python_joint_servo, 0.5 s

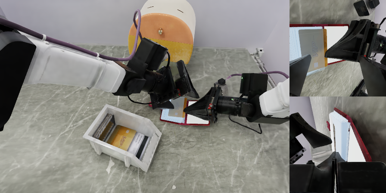R joints -4 116 42 29 -60 45, 352 -171 31, 42 83 -35, -9 -35 -93, 1. L joints -44 126 85 5 15 -53, 359 -146 71, 37 -73 -57, -15 -65 74, 91. Camera -14 -20 501, 66 -1 -75, 1 -100 3
right.servo_j([-0.069, 2.023, 0.727, 0.511, -1.039, 0.783])
right.gripper.move(0.001)
left.servo_j([-0.776, 2.196, 1.476, 0.087, 0.267, -0.924])
left.gripper.move(0.091)

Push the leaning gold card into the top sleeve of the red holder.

right.servo_j([-0.071, 2.026, 0.737, 0.511, -1.060, 0.782])
right.gripper.move(0.000)
left.servo_j([-0.776, 2.179, 1.482, 0.077, 0.268, -0.925])
left.gripper.move(0.092)
